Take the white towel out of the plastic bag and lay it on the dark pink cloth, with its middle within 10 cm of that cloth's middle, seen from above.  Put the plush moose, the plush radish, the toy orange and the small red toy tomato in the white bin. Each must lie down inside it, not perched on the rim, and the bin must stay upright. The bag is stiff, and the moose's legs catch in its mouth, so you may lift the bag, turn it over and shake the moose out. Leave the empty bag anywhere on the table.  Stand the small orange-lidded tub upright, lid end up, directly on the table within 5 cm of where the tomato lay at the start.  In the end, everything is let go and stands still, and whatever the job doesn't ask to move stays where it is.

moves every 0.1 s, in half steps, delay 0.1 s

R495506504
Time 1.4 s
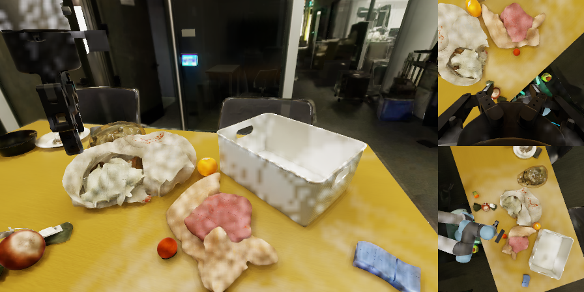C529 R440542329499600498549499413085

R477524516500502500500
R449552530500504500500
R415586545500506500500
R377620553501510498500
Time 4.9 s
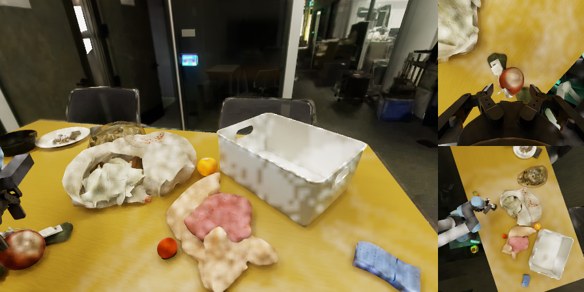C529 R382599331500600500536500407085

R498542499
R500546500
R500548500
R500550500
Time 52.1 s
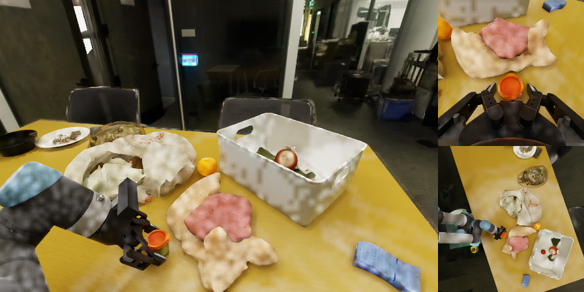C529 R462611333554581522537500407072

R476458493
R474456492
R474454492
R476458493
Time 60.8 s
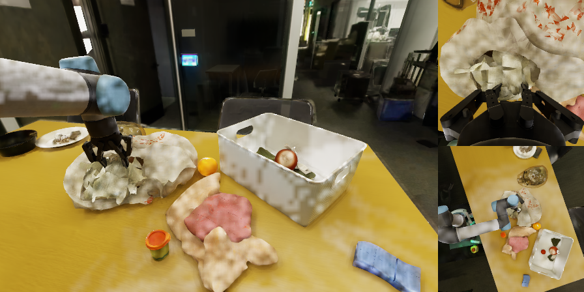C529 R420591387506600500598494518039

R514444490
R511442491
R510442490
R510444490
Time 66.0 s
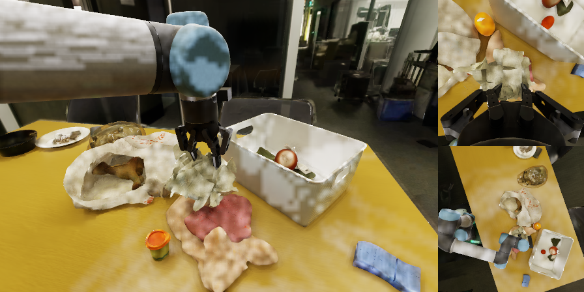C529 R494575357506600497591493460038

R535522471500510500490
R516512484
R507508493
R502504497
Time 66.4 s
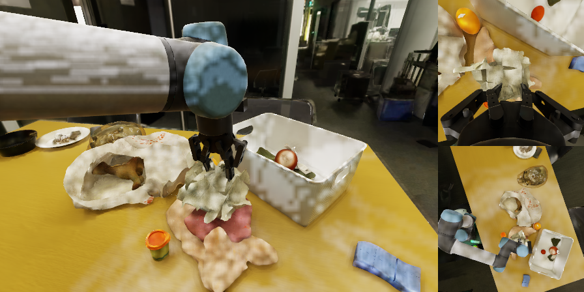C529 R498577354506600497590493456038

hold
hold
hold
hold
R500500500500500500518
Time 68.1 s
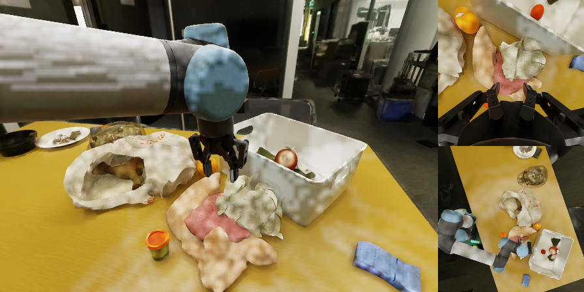C529 R499578353506600497589493456056

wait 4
R490498510500502497500
R463494535499506487500
R425488569499512477500
R384480599503520465500
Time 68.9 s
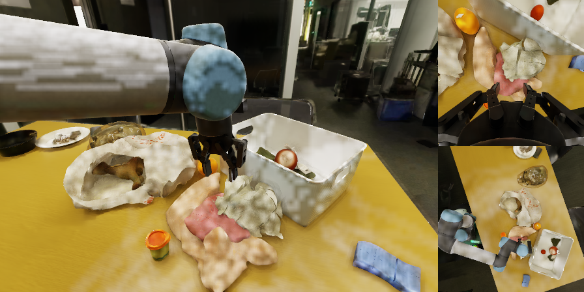C529 R496578356509600496588491454056

R352470616507524459500
R345466613511524456500
R364468593514520463500
R402476563511514474500
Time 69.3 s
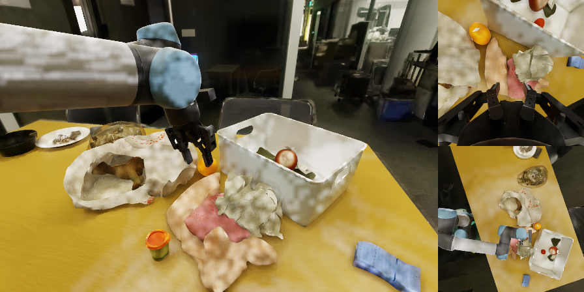C529 R480575369525597497581477446056

R439484538509508484500
R466490520506504492500
R483494510
R490494503
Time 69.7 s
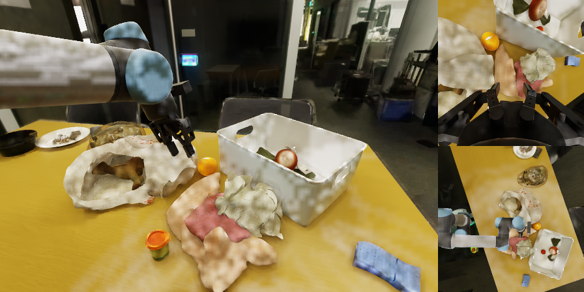C529 R473573373531595499577474442056

R494496501
R497496500
hold
hold
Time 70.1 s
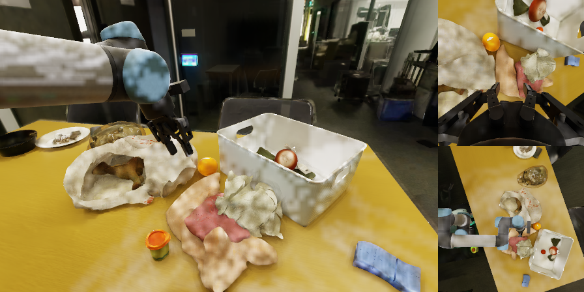C529 R472573374531595499577474442056

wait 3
R495504504
R479514512503504495500
R454526527507506490500
R424544542513510482500
R390560555521514478500
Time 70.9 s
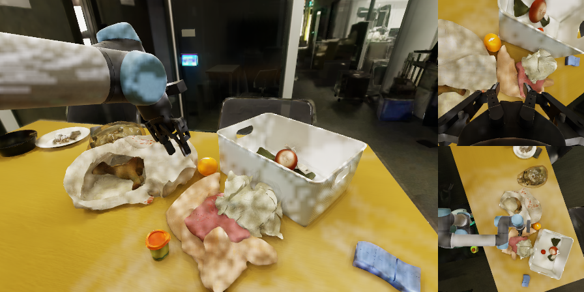C529 R469574376534594501576473440056

R360572560528518473500
R332580558538520470500
R311582550545522471500
R297582536551522472500
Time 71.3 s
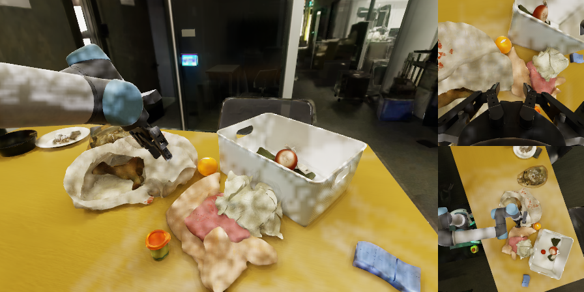C529 R455581382543590508569472433056

R291576519556522476500
R295570503557520481500
R309560486558518487500
R329550475553516491500
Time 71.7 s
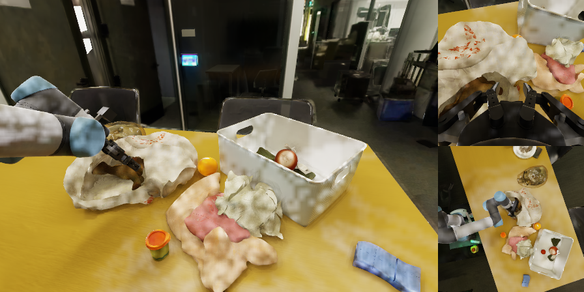C529 R427591385555580524559484421056

R360540470545512495500
R396528474536510498500
R433520480523506499500
R462512488513504499500
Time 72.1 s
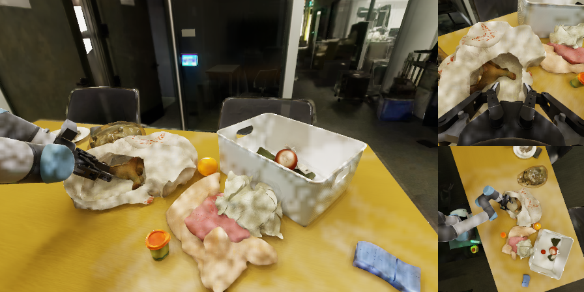C529 R411595382558573536555497416056

R482508495507502500500
R492506497
R497506498
R498504499
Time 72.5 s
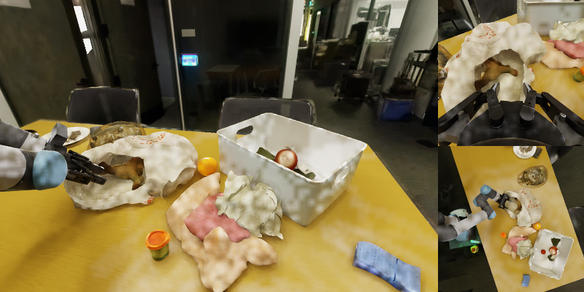C529 R409596382558572537554500416056

R498504499
hold
hold
hold
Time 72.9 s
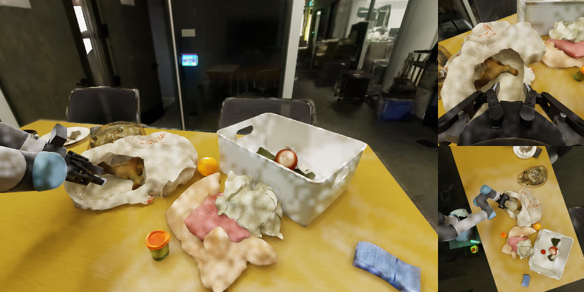C529 R409596381558572538554500416056

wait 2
R508508506498500499460
R516514511498500499460
R523522516500500500460
R529526521
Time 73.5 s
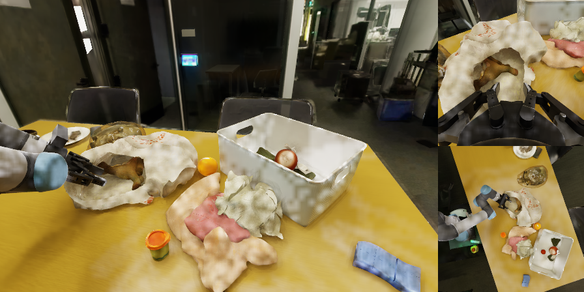C529 R410598382559572537554499416044

R531528522500500500460
R533530523500500500470
R533532523500500500484
R533530523500500500484
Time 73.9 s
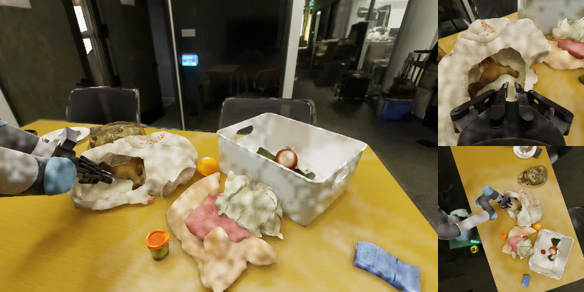C529 R413600384559572537554500416011

R532532520500500500494
R531534519
R530538516
R528540515
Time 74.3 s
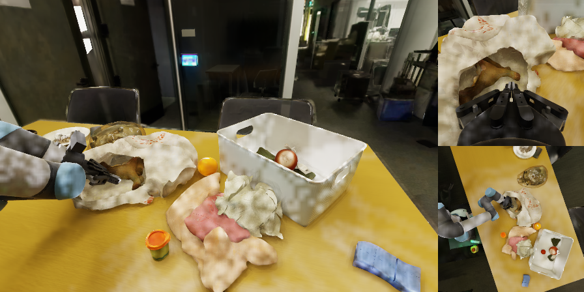C529 R416605387559572537554500416001

R528540515
R528540515
R524532512
R526524511502500497499
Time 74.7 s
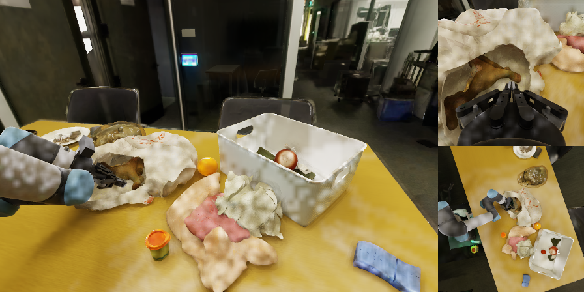C529 R419609389559572537554500416001

R529516511503500495499
R532508510506500492499
R536504508506500492499
R538502509506500492499
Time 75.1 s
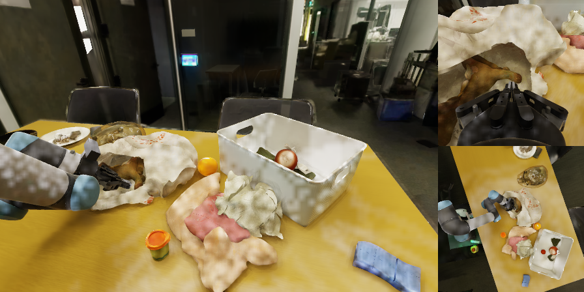C529 R422611390560570539554500416001

R538500509506500492499
R539500510503500495499
R539500510
R538500512
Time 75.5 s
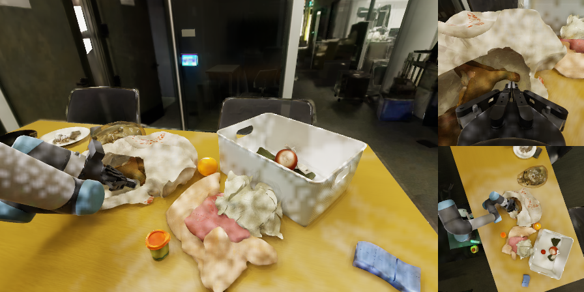C529 R427611391562567540555500416001

R537500514
R536500515
R536498518
R535498520
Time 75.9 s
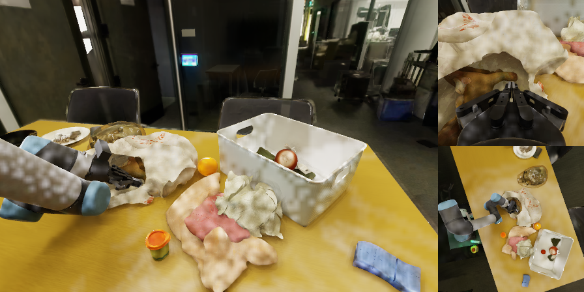C529 R431612393562567540555499416001

R534498521
R533496523506508492499
R532496525509516484499
R530496526514522476499
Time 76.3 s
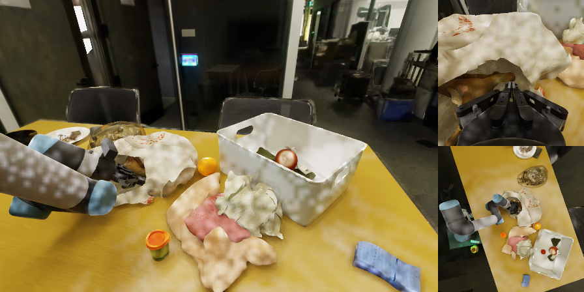C529 R434612395564566540553499415001

R529496525518526471499
R526496526518520471499
R525496527517514473499
R524496529511508481499
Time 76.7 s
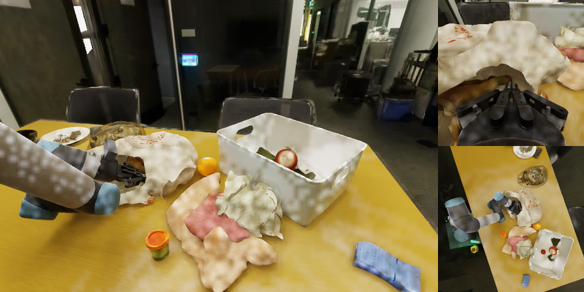C529 R438612398575555537545499411001

R523496531506504487499
R518496530503500495499
R515494528
R504488515499498502499
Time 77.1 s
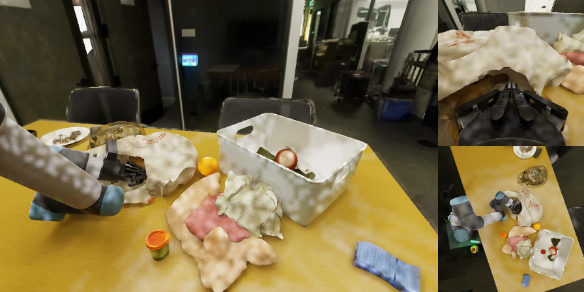C529 R440611401578551538544500410001

R492482504498496506499
R483478493496494509499
R475472487495494511499
R471470482495494511499
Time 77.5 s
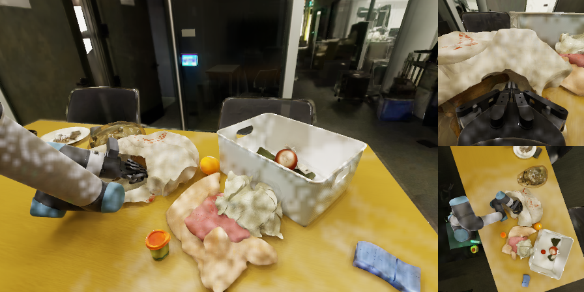C529 R439610401576553538546499411001

R468468480495492511499
R466468479495492511499
R466470479495492511499
R466470479495492511540
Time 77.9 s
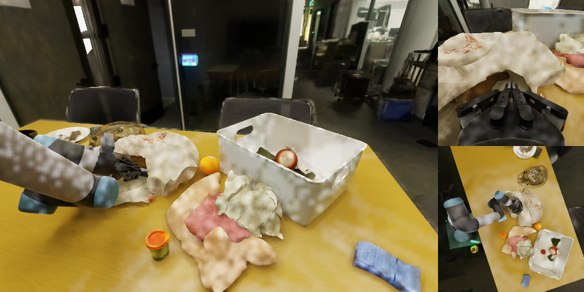C529 R435606399572557539548499412001

R466470479495492511540
R464470477494490513540
R464470477494490513540
R466470476494490513533
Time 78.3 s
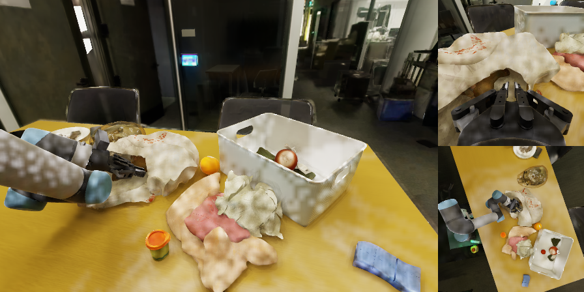C529 R432604397568561540551499414020

R464470475494490513518
R466470476495490511505
R466474479495476511500
R469478481495464514500
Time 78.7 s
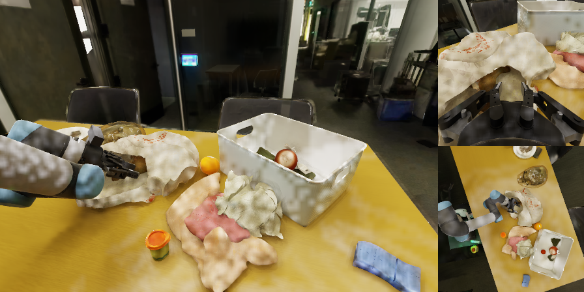C529 R427600394563566541555499416045

R471480482495450514500
R474482484497442515500
R474482484497438515500
R475484483497436515500
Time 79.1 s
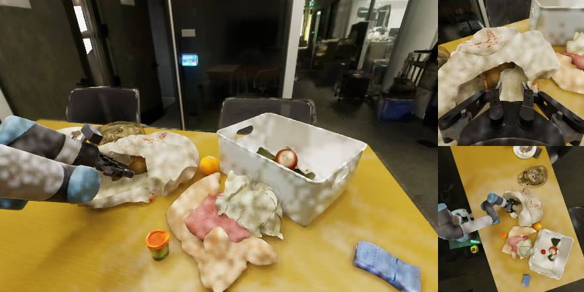C529 R424599392551570550569501428046

R475484483498436513500
R475484483498438513500
R482486487500452510500
R484486489500454510500
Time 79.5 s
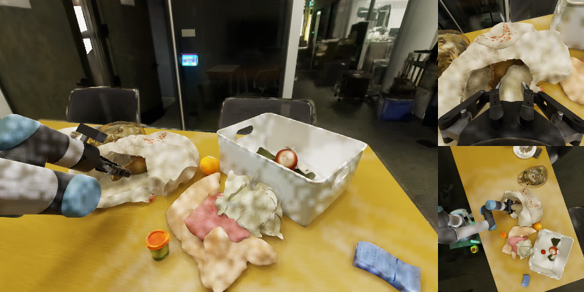C529 R420597390532574559585505448046

R485488487500458510500
R486490488499460509500
R486490488499460509500
R486490488499462509500
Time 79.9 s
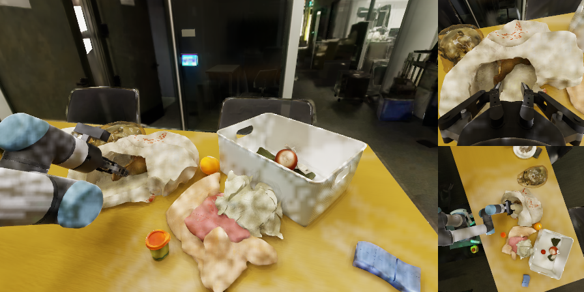C529 R418596388516575564594509467046

R488490489499464509500
R490492490499468509500
R490492490500470507500
R491492491498474506500
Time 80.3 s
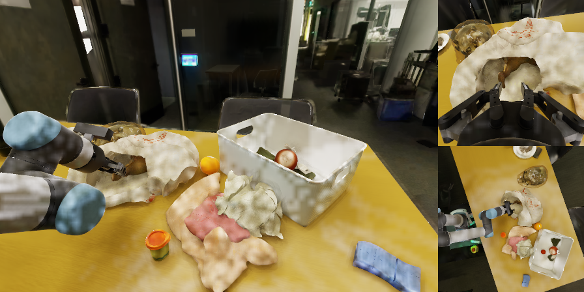C529 R416596387503576565597512481046

R491492491499476504500
R493494493499478504500
R495494494499480504500
R495494494499480504500
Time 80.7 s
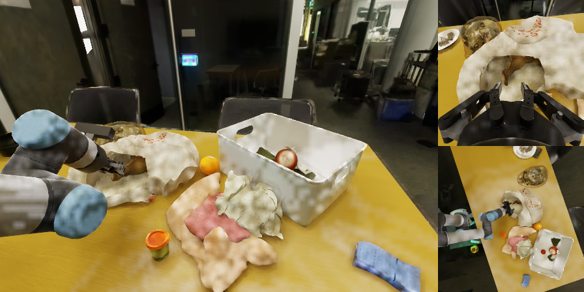C529 R415595386495577564599514491046

R496494495499484504500
R498492496500486503500
R498492496500486503500
R498490496500484503500
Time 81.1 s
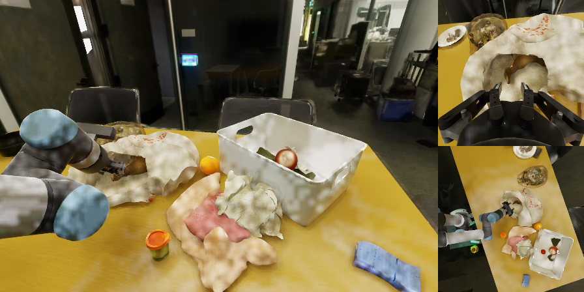C529 R414595385490577563599516497046

R498490496500484503500
R498490496500484503500
R497490498501484506500
R497490498501482506500
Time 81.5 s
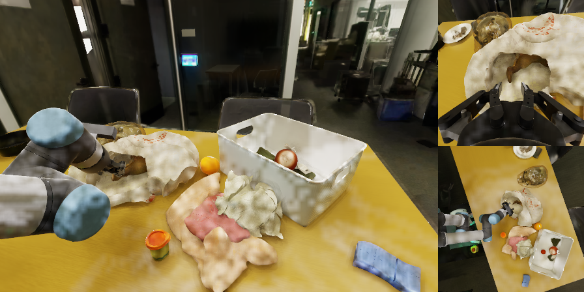C529 R413595385485577562598517503046

R497490498502486504500
R500490500500490503500
R503492500502494501500
R503492500
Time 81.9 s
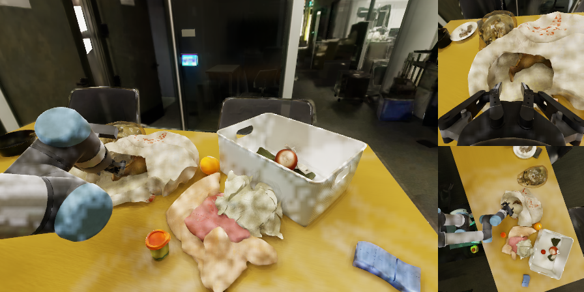C529 R413595384479577560598519510046

R504492501
R503492502
R503494502
R503496502
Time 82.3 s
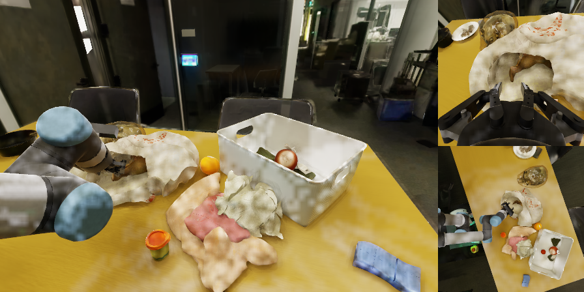C529 R413594384478577561598519511046

hold
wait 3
R496508509
R495516518500504497500
R492522526500506497500
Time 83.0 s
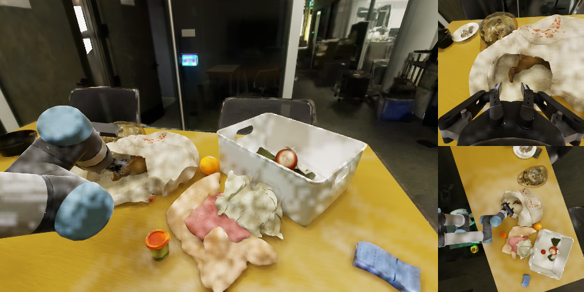C529 R413594385479576561598519510046

R490528532500508497500
R487530535500508497500
R488532538501508498500
R489528534501506498500
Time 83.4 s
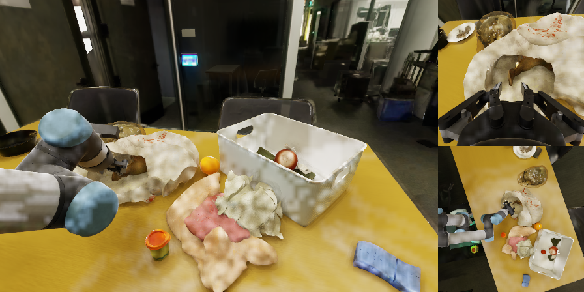C529 R412597389482577562598518507046

R488530531
R488534531
R488536531
R490532525
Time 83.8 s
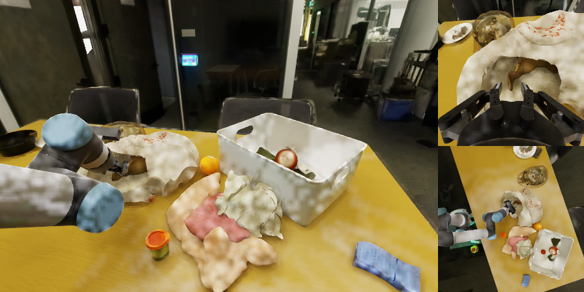C529 R411600393483576563598517505046

R491528520
R491524516
R492522514
R494520513
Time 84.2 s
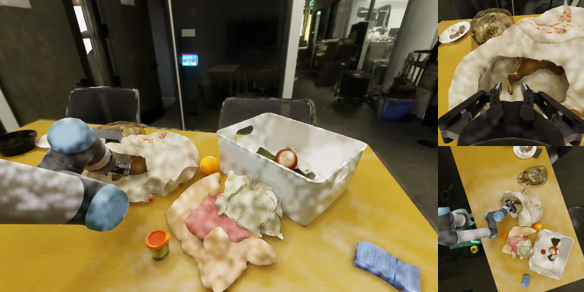C529 R411603395484576563598517505046

R493516510497500500460
R494512505497500500460
R495508504497500500460
R494506501
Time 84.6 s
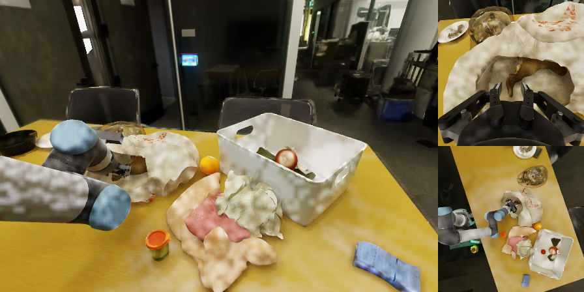C529 R410605396484576562598517505040

R496504499500500500466
R496504499500500500480
R496504499500500500490
R497504498500500500490
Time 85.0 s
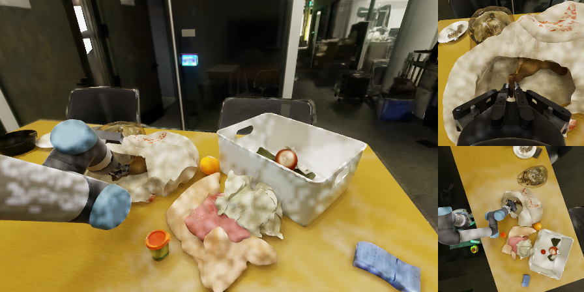C529 R410605397484576562598517505010

R498504499500500500490
R500504497
hold
hold
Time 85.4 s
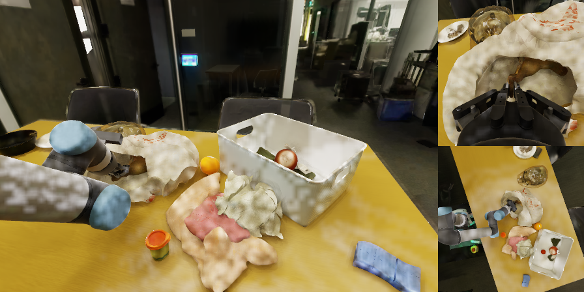C529 R410605396484576562598517505010

hold
R498494489494496498490
R495486479491494496490
R493480471487490494490
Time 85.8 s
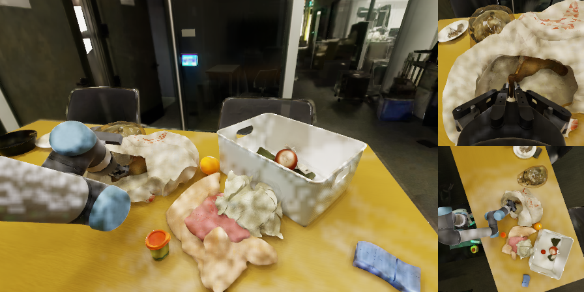C529 R410605396484577562598517505010

R491474467487488491490
R491470464487488491490
R490470466487488491490
R490468466487490491490
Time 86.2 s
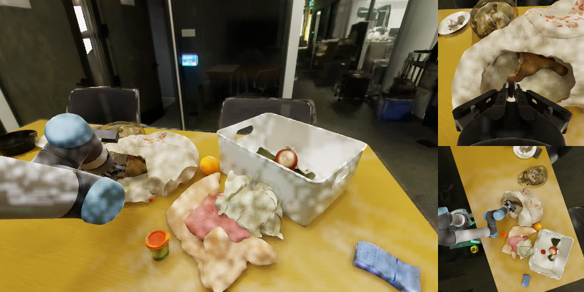C529 R408603391483581556599514509010

R488466465486490492490
R487464466486492492490
R485464465485492494490
R485462465486492495490
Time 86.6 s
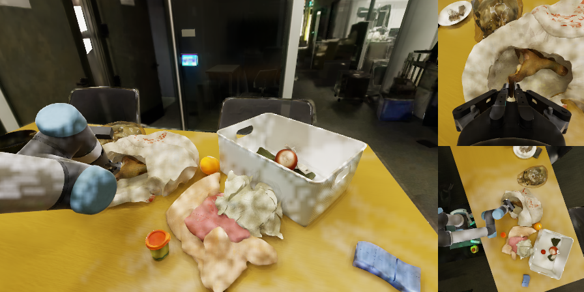C529 R407600387484585549599512512010

R487466469488494496490
R485466470487498498490
R482466470484502501490
R477466469485506504490
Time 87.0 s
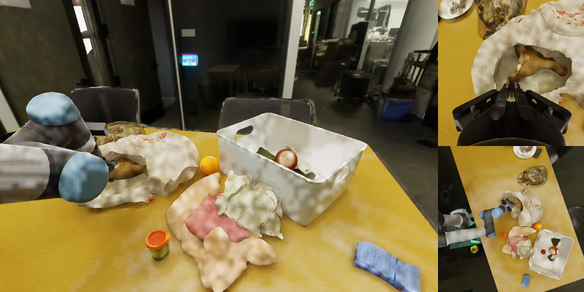C529 R405598383483588544598512513010

R476466468484508506490
R476466468483510507490
R478470475487508505490
R484468474488508506490
